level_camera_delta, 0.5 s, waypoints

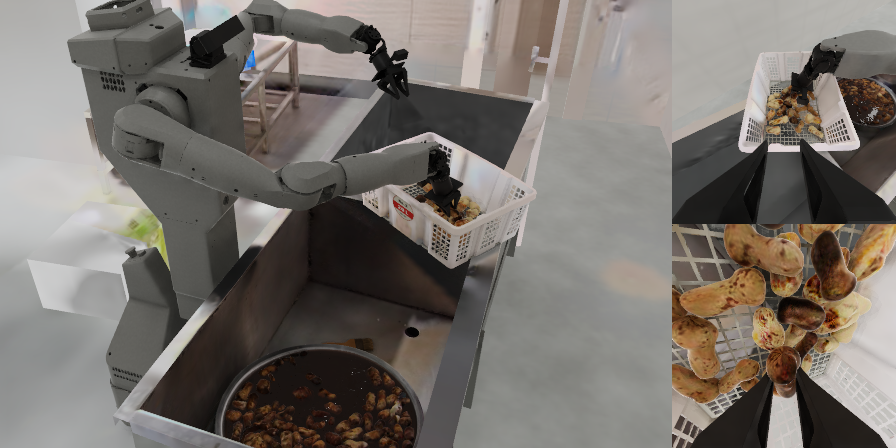R 350 1104 1684, 34 93 11, 77 -35 53, 24. L 208 836 1947, 48 61 -63, -80 1 -60, 39. Camera 1149, 0 56 83, 100 0 0

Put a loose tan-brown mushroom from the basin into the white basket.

R500500500500500500517 L500500500500500500501
